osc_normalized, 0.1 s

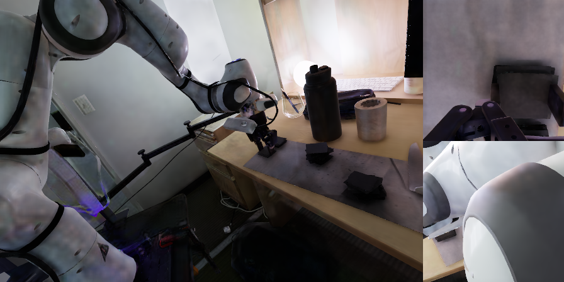R 554 295 16, 1 0 -100, -43 90 -1, 49. Camera 387 -373 457, -1 91 -42, 91 -17 -38

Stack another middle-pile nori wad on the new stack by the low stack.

[0.000, 0.000, 0.000, 0.000, 0.000, 0.000, 0.78]
